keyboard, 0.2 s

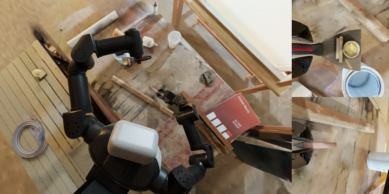R -37 1127 133, -65 64 41, 54 1 84, 15. L -176 1017 364, -9 100 -3, -19 2 98, 30. Camera 1166, -12 99 9, 99 12 0

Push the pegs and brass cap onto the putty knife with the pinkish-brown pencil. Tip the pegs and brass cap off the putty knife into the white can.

R> x15 L> d2 r2 w6 e3 x30
